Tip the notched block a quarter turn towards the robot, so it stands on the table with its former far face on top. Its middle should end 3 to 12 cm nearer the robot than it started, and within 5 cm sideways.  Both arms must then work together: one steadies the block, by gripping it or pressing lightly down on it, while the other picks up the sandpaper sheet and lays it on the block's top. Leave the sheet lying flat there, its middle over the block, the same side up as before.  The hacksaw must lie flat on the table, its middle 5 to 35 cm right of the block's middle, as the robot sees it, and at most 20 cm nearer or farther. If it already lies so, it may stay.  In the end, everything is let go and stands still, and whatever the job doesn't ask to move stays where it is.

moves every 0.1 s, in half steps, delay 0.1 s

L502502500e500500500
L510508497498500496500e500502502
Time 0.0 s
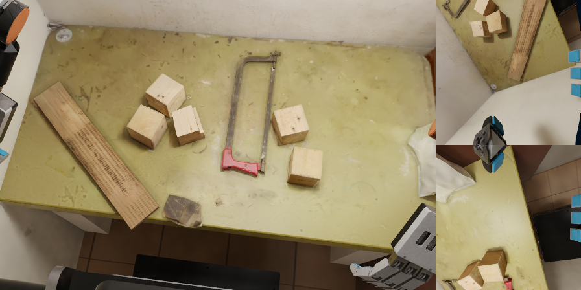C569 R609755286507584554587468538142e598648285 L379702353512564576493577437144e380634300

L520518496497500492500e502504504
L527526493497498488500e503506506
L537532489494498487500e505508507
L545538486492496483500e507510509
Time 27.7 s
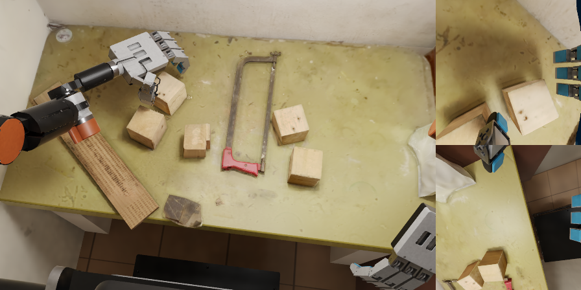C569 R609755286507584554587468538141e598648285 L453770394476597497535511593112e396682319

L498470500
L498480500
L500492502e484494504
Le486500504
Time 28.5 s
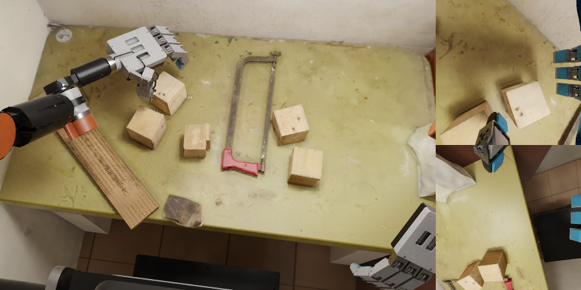C569 R609755286507584554587468538141e598648285 L452765394477597497535511593113e394677319

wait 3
L500500498502502498500e500500500
L501500496503504496500e500504500
L503502494503508496500e500508502
L507500489507514493500e500512502
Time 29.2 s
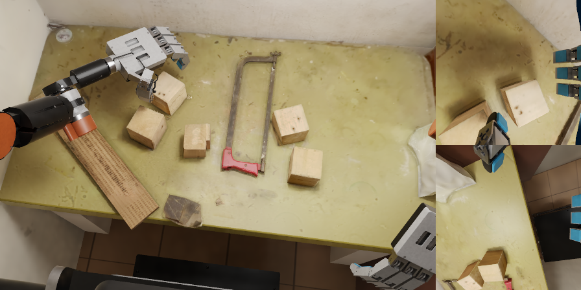C569 R609755286507584554587468538141e598648285 L453765393479598500538509592113e394678319

L506502483509518491500e500514504
L507502473508520487500e499518504
L506502463508522487500e499518504
L502502453506526485500e500520504
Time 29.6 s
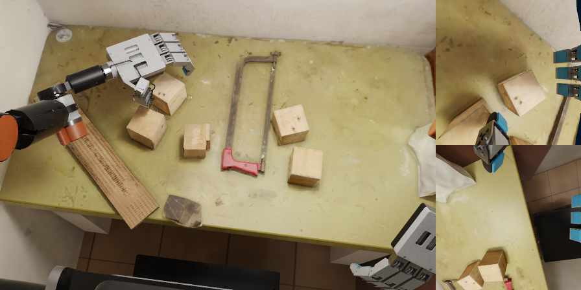C569 R609755286507584554587468538141e598648285 L455765388487599508551499586113e394681320

L499500446504528483500e500524504
L494500438504528485500e499522504
L492496433502528484500e498520502
L487494431498526484500e498522502
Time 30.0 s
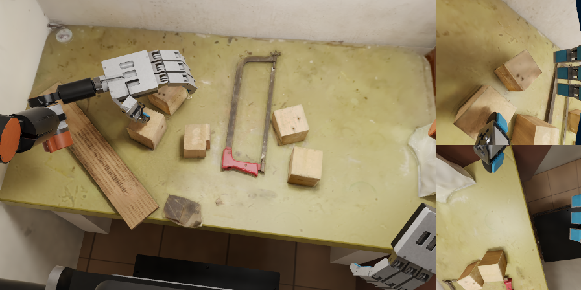C569 R609755286507584554587468538141e598648285 L455764376502599513567489573113e394686321

L484494432498526486500e498520502
L482492436498524486500e498520502
L483490442496520486500e498518502
L484490452495516489500e498514500
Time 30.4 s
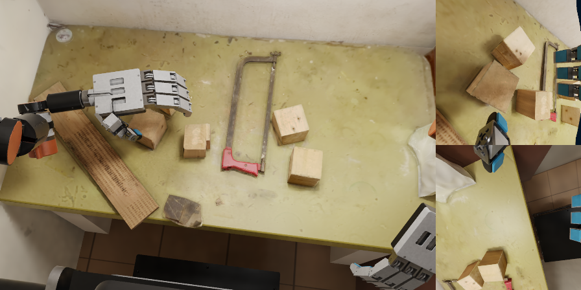C569 R609755286507584554587468538141e598648285 L452762362515598510578482560113e394690321

L486492465497512492500e498510500
L489496479500506496500e498504500
L495498493e500502500
hold
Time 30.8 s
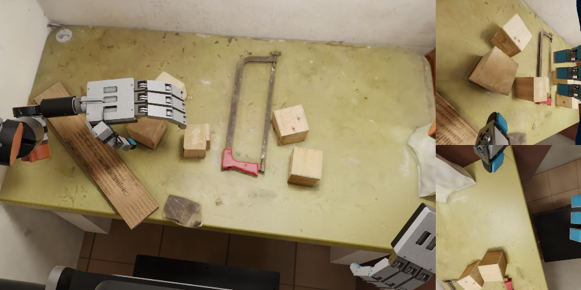C569 R609755286507584554587468538141e598648285 L450761355520598507581480555113e394691321

hold
hold
hold
hold
hold
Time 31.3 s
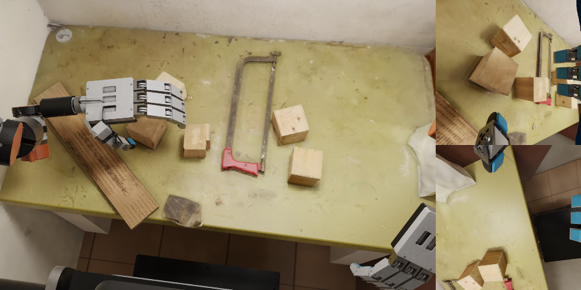C569 R609755286507584554587468538141e598648285 L450761355520598507581480555113e394691321

L501510490500498498509
L500518484500494498509
L502520480498494498505
L502520480500494498500
L502522480500494498500
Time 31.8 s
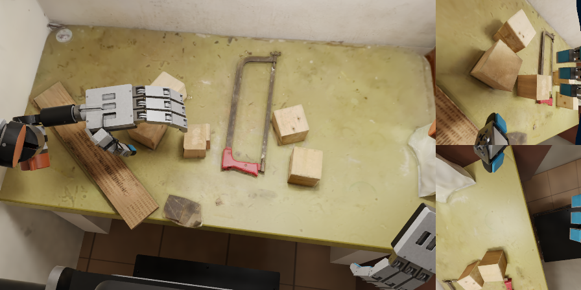C569 R609755286507584554587468538141e598648285 L450764352521597508579478558120e395692321

L502522480500494498500e488504503
L500520482500494496500e482504504
L499512488498496496500
L501516490500496498506
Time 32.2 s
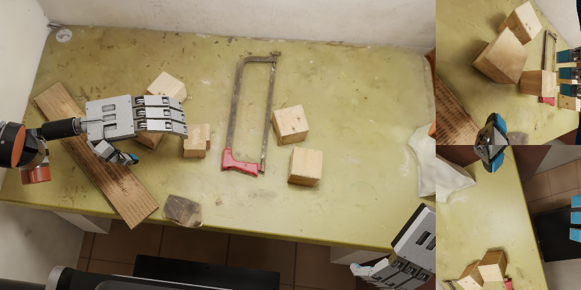C569 R609755286507584554587468538141e598648285 L450769348523597509576477561120e394694321

L501520490500496500506
L501520490
L501518492500498498500e486512502
L501516492e484512502
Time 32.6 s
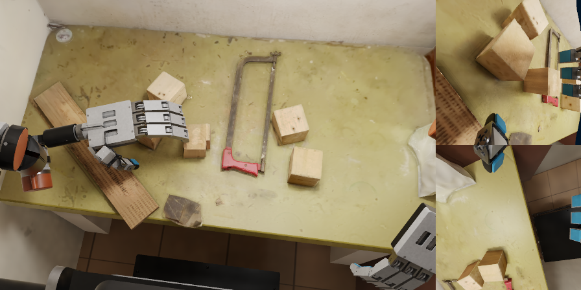C569 R609755286507584554587468538141e598648285 L450773346523597509574477563124e394697321

L499512494
L499512494500498500500
L500512496
L500510496500498498500
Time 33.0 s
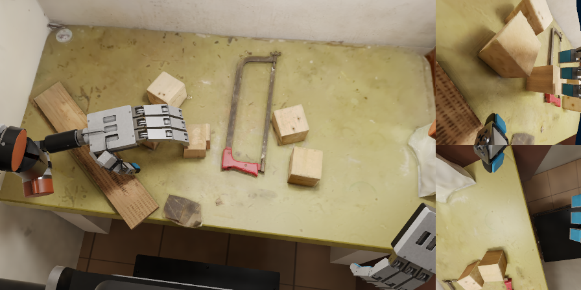C569 R609755286507584554587468538141e598648285 L450776345523597509573476563124e392699321

L500510496
L500508496
L500508496500498500500
L500506498e486502504
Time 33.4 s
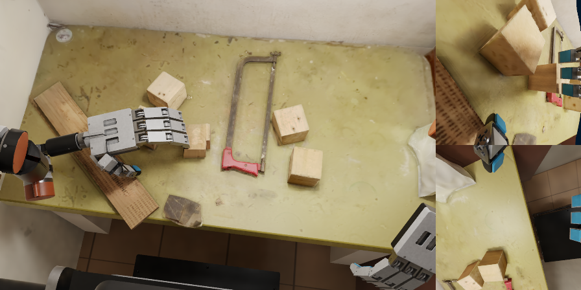C569 R609755286507584554587468538141e598648285 L450778344524597510573476564124e392701320

L500506498e486502504
L500504498
L500504498500498500500
L500504500
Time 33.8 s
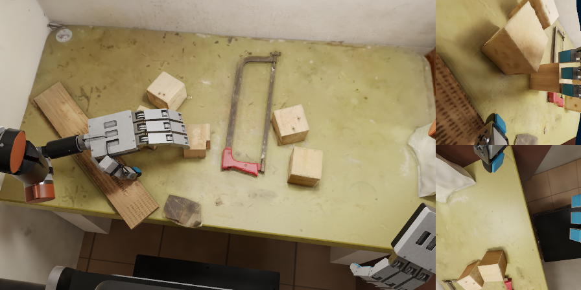C569 R609755286507584554587468538141e598648285 L450779344524597510572476565125e391701321

L500504500
L500504500
L500506500
L500506500
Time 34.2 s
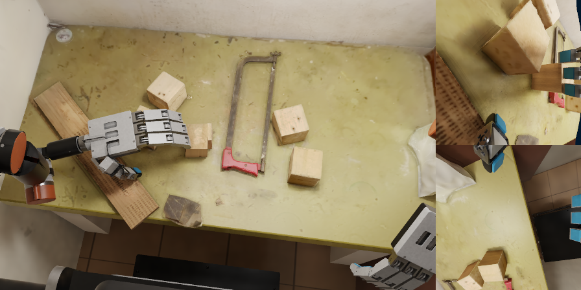C569 R609755286507584554587468538141e598648285 L450780344524597510572475565128e391702321

L498506500
L498506500
hold
L500504500500500500496
